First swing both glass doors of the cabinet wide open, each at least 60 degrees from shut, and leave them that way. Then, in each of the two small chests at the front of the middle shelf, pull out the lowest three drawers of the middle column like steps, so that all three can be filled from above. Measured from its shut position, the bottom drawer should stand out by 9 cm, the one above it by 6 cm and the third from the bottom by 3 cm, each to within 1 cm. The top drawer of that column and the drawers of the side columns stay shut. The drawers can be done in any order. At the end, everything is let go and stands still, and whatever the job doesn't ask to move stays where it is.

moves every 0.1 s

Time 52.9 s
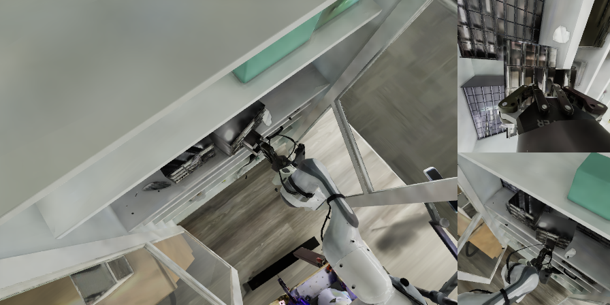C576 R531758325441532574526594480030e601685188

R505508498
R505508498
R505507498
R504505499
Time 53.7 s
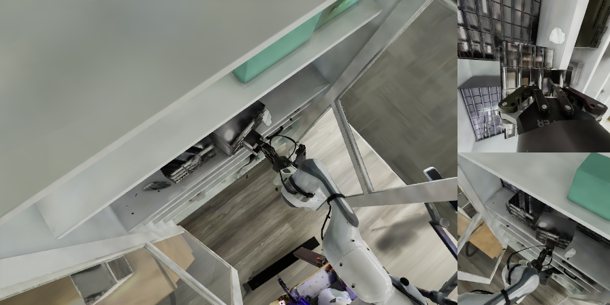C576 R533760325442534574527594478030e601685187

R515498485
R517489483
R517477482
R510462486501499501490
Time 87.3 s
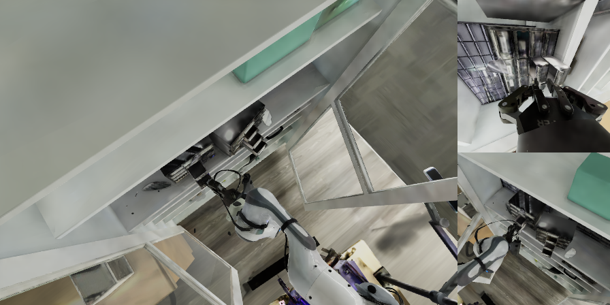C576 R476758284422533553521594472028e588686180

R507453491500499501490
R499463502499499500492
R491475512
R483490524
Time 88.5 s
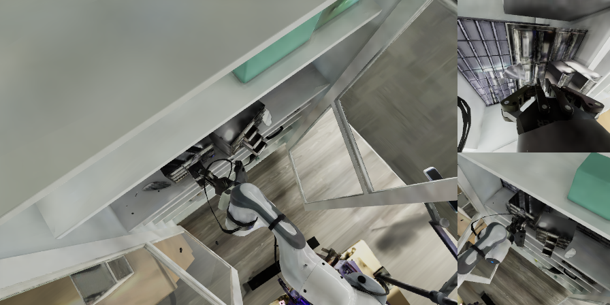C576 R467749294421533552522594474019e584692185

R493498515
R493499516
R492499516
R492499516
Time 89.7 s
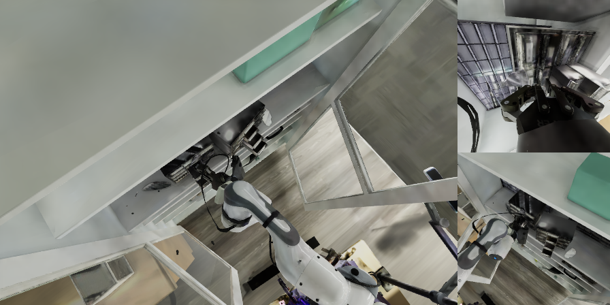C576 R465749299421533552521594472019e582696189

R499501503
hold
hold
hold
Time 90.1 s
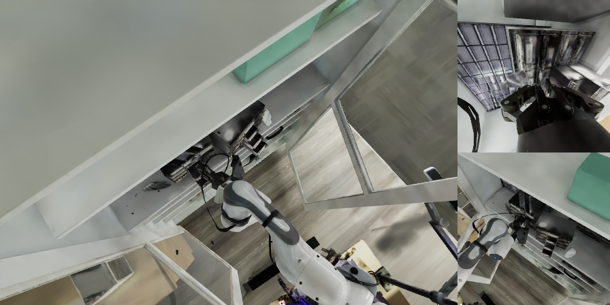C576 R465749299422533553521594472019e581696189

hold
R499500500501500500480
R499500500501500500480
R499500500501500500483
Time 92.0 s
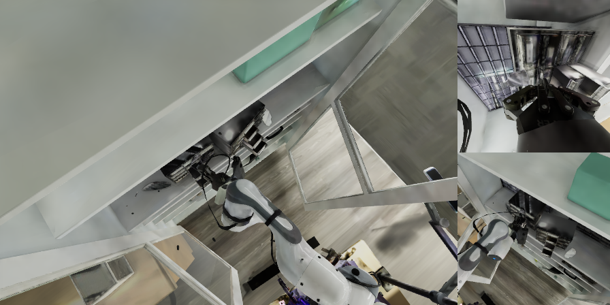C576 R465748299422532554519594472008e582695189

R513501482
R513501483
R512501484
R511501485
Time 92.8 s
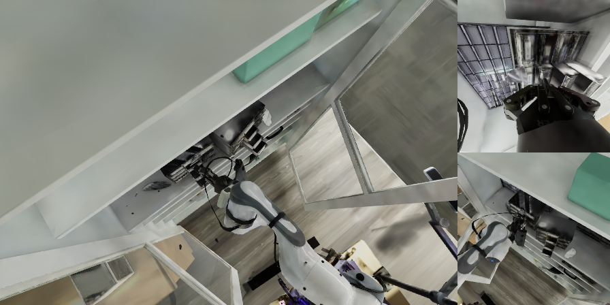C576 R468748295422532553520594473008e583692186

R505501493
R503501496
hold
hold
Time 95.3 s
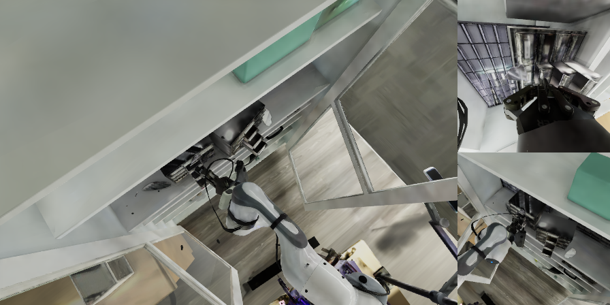C576 R468748294421532553520594473008e584691185

R501501499499500499522
R501501499499500499522
R501501499499500499521
R502500499499500499512
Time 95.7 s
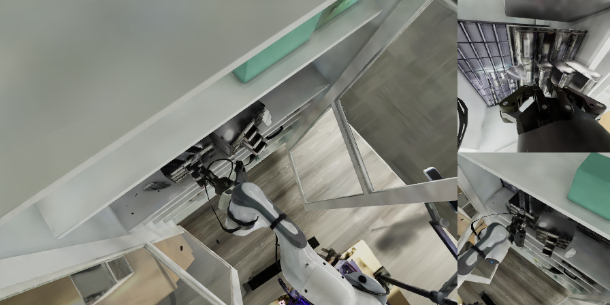C576 R468749294421532553521594473028e584691185

R502499500
R503499500
R502499501
R502499500
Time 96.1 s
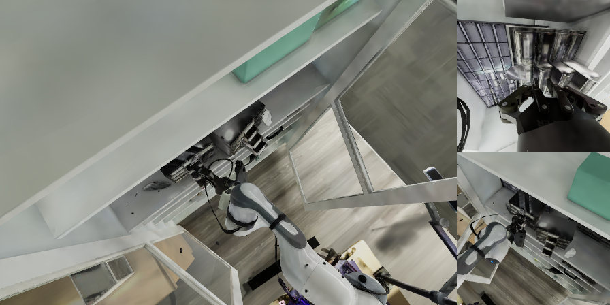C576 R468749294422533552521594473029e584691186

hold
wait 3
R507498491
R513498482
R521491472500500500506
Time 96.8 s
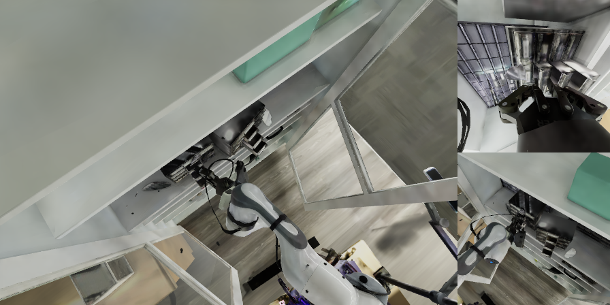C576 R469749293422533553521594471030e585690185

R528484463501500500506
R530479462502500500505
R536468456502499500514
R540460451502499500514
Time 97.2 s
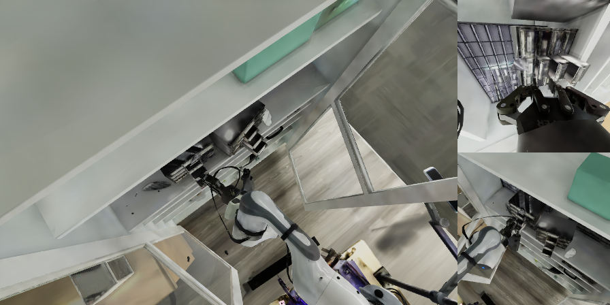C576 R475742285422533553520594472041e592683177

R542454448501499500540
R543452446500499500540
R533467458500499500538
R524483471500499500531
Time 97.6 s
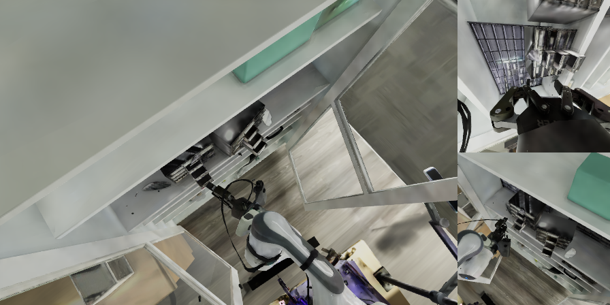C576 R484727273422532554520594473069e601676166

R516499483499499499523
R510508492499499499513
R506509495
R504506496
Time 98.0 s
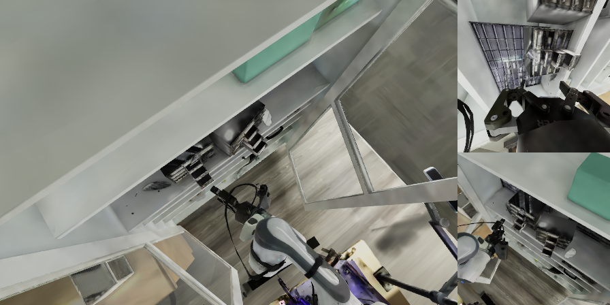C576 R486728270422533553521594472087e604674162

R503502497
R502498498
R501496499
R500496499
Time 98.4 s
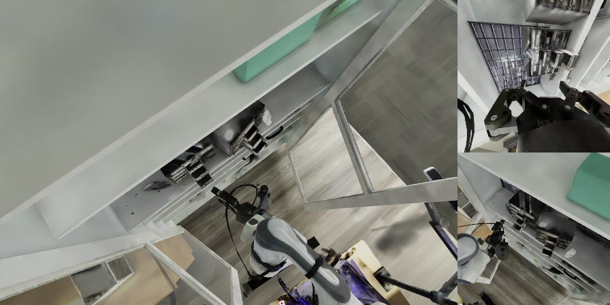C576 R487729270422533553522594472087e604674162

R500497500
hold
hold
hold
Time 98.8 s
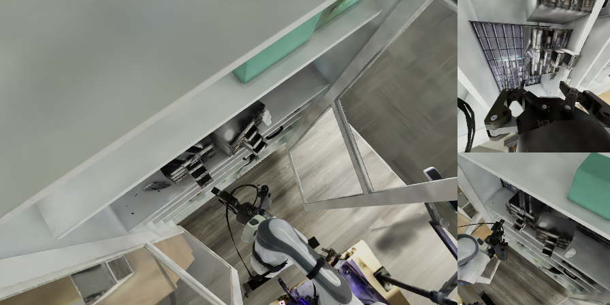C576 R487728270422533553521594473087e605674162

hold
hold
hold
hold
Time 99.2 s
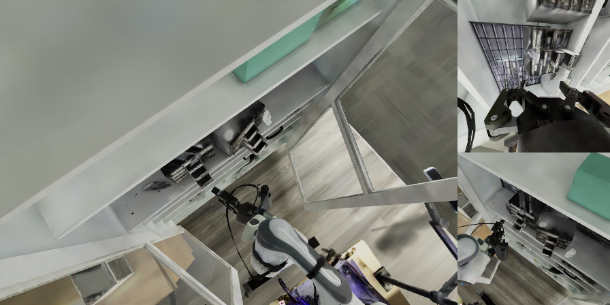C576 R487728270422533553521594473087e605674162

hold
hold
hold
hold
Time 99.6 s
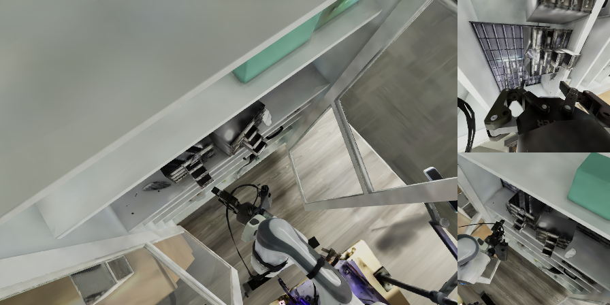C576 R487728270422533553521594473087e605674162

hold
hold
hold
hold
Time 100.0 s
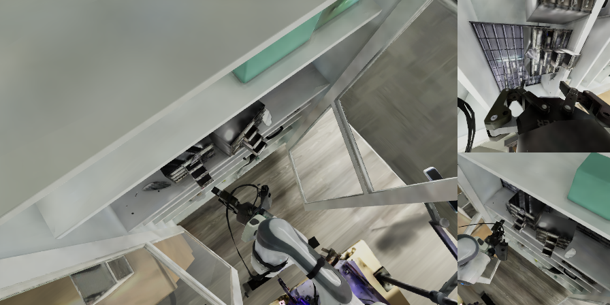C576 R487728270422533553521594473087e605674162

done
